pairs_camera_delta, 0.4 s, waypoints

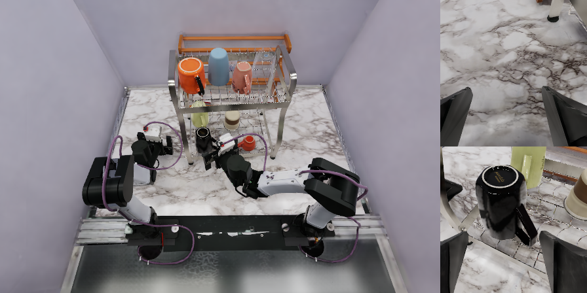R -27 10 813, -50 -68 53, 86 -45 24, 88. L -270 -32 935, 11 -71 69, 99 13 -3, 88. Camera 855, 0 -49 -87

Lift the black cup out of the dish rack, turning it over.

R: position x=-50 y=-61 z=+43 rotation rx=-2.9 ry=+2.4 rz=+0.5 | L: position x=+0 y=+0 z=+0
